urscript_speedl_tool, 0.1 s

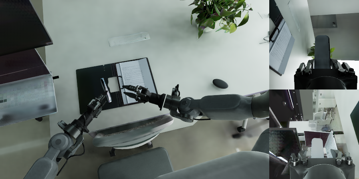R -46 804 378, -95 3 32, 3 100 -1, 70. L -131 804 353, 54 12 84, 6 -99 10, 45. Camera 1092, 0 90 43, 100 0 0

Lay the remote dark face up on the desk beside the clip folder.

speedl(in_tool([-0.005, -0.001, 0.008, 0.01, -0.01, 0.03]), a=5) # right
rq_move(58) # right
speedl(in_tool([-0.061, -0.005, 0.040, -0.12, -0.06, -0.13]), a=5) # left
rq_move(255) # left
